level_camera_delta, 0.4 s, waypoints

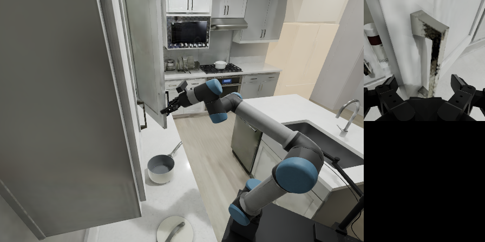R -86 435 829, -83 50 25, 28 0 96, 85. Camera 1070, 0 53 85, 100 0 0

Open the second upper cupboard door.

R597499583500498500501
